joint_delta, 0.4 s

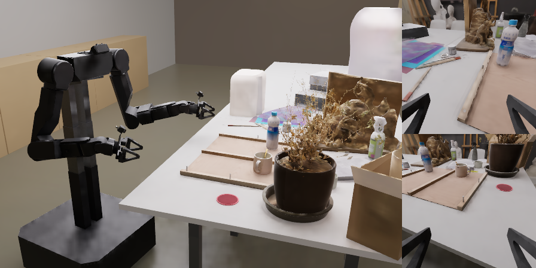R joints 4 16 3 -107 -20 22 24, 533 -156 130, 85 49 -20, 50 -87 0, 100. L joints 4 -14 21 96 10 7 -25, 574 474 154, 88 45 -18, 46 -89 0, 99. Torso joints 80. Base. Camera 1540 -1393 787, -46 82 -34, 87 49 0

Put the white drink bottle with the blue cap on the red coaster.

R500500500500500500500499 B519495492
